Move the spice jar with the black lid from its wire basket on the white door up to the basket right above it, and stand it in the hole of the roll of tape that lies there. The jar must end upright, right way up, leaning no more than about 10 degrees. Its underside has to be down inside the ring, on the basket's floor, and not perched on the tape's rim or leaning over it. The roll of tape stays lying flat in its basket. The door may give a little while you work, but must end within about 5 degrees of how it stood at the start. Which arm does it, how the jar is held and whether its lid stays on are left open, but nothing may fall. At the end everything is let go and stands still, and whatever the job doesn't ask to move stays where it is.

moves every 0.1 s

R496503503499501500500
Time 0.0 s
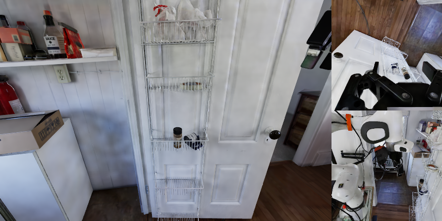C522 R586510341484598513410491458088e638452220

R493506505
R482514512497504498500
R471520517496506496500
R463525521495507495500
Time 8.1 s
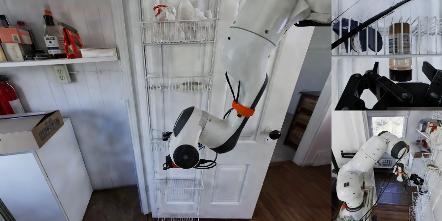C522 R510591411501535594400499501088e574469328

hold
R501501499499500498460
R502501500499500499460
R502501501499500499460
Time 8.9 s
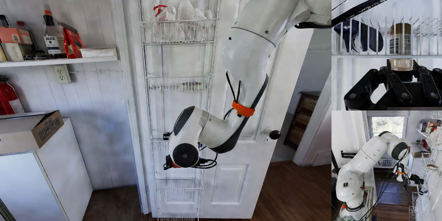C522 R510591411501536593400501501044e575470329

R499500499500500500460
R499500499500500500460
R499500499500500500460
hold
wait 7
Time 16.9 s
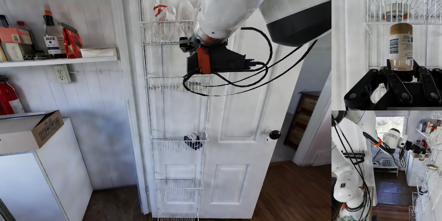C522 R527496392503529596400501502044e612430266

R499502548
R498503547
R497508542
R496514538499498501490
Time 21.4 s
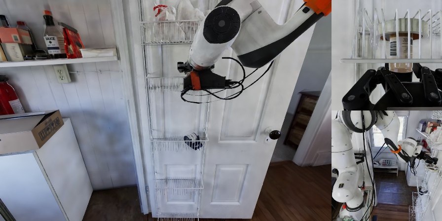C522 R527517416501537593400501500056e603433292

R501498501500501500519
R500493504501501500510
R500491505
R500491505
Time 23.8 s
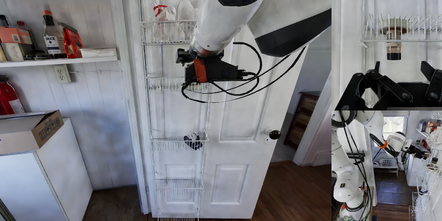C522 R525507396500537593400500501084e609429274

R505496481
R504496482
R504496483
R504496484
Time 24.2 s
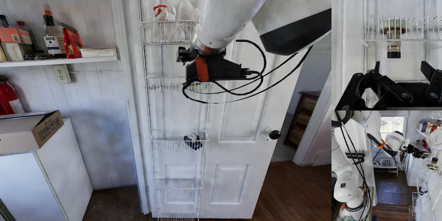C522 R525505392501537593400500501084e611429271

R504497486
R504497487
R504498489
R503499491
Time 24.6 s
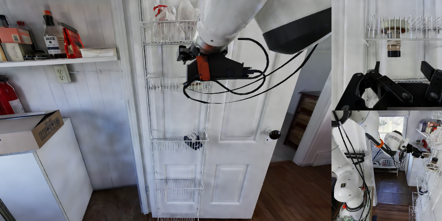C522 R526505391501537593400500501084e611429269

R503500492
R503500493
R503500493
R502500493
R502500494
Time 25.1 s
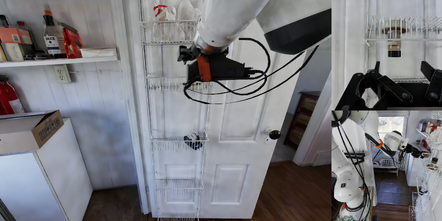C522 R526505390501537593400501501084e612429268

R502499495
R501499497
hold
hold
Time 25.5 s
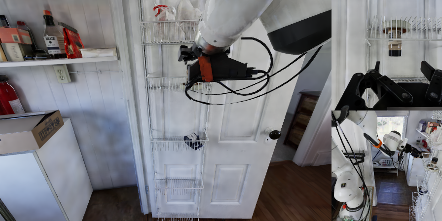C522 R527504389501536593400501501084e612429267

hold
hold
hold
hold
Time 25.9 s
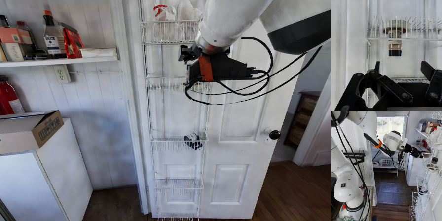C522 R527504389501536593400501501084e612429267

hold
hold
hold
hold
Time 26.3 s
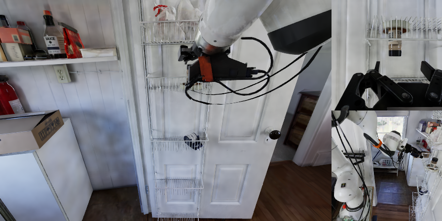C522 R527504389501536593400501501084e612429267

hold
hold
hold
hold
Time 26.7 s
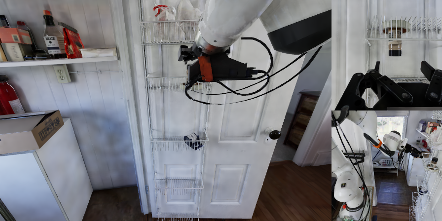C522 R527504389501536593400501501084e612429267

hold
hold
hold
hold
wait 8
done
